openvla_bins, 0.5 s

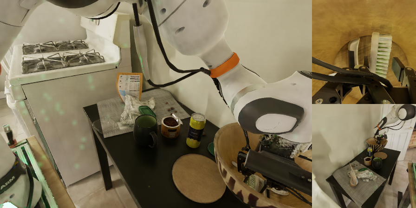R 292 241 492, -4 84 53, -84 -32 44, 43. Camera 512, 4 -85 -53

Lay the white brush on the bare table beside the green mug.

128 135 133 128 128 128 124
